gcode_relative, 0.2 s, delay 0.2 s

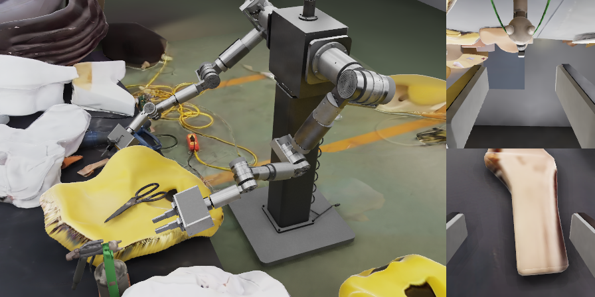R 782 -311 373, 77 24 -59, 30 -95 0, 61. L 706 447 619, 96 -4 -26, 4 100 -1, 39. Camera 872 1474 1597, -28 -78 -56, -94 34 0

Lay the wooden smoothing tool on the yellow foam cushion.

T1 G91 G1 X6.4 Y-2.9 Z-0.4 A0.0 B0.1 C-0.5 S60.4
T2 G91 G1 X0.0 Y0.0 Z0.0 A0.0 B0.0 C0.0 S37.8
